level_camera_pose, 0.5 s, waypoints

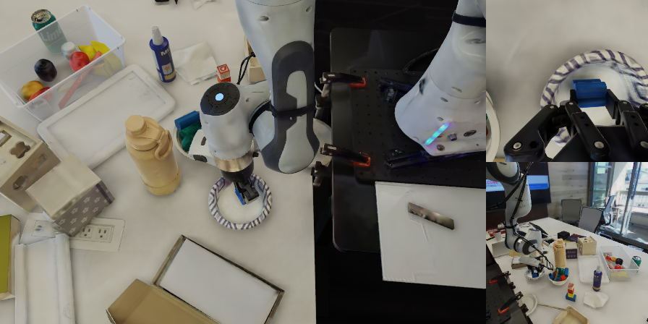R 2 882 374, 12 99 -7, 48 -12 -87, 40. Camera 921, 0 89 46, 100 0 0
R500720344512599493548488413040

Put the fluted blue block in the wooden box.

R504692361511599494552489416000
